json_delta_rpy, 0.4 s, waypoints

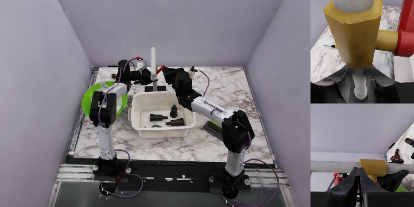R 478 61 300, 94 33 -5, 0 -15 -99, 0. L 500 117 201, 28 -96 -5, -96 -28 0, 25. Camera -162 30 974, 53 8 -85, 10 -99 -3

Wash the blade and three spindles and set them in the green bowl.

{"right": {"position": {"x": -9.7, "y": 32.7, "z": 40.6}, "rotation": {"roll": 4.1, "pitch": -8.4, "yaw": 7.6}}, "left": {"position": {"x": -2.0, "y": 1.0, "z": 0.0}, "rotation": {"roll": -0.1, "pitch": 0.0, "yaw": -0.3}, "grip": 0.00}}
